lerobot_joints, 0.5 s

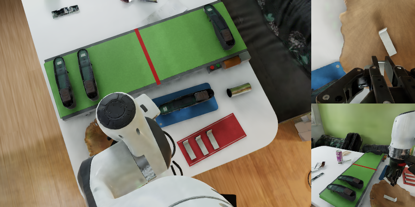R joints 25 7 8 -146 -1 155 35, 379 246 106, -1 0 -100, 4 100 0, 18. Camera 298 178 854, 24 0 -97, 5 -100 1
{"j1.pos": 24.8, "j2.pos": 6.9, "j3.pos": 7.8, "j4.pos": -146.4, "j5.pos": -1.2, "j6.pos": 154.8, "j7.pos": 35.3, "grip.pos": 20}

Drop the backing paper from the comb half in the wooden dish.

{"j1.pos": 28.7, "j2.pos": 11.8, "j3.pos": 11.7, "j4.pos": -147.9, "j5.pos": -8.6, "j6.pos": 161.0, "j7.pos": 22.7, "grip.pos": 0}
